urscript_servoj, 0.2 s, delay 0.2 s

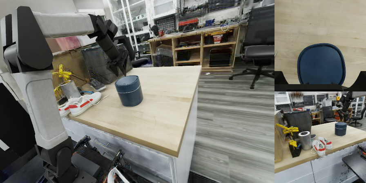R joints 4 106 103 -58 0 0, 420 32 188, 48 4 -88, 7 -100 0, 47. Camera -28 -362 380, 72 51 -47, 47 -86 -22
servoj([0.0737, 1.8564, 1.8042, -1.0171, -0.0048, 0.0040])
rq_move(93)

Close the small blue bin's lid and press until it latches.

servoj([0.0715, 1.5707, 1.6053, -0.9738, -0.0037, 0.0005])
rq_move(0)
